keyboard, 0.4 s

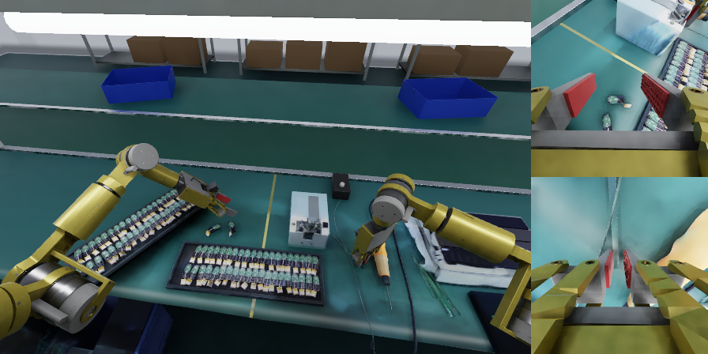R 304 765 419, -1 100 1, 89 0 46, 14. L -127 662 564, 63 75 20, 40 -9 -91, 63. Base. Camera 781, -1 68 73, 100 1 0

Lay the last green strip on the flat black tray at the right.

R> d1 s1 e9 z3 L> z2
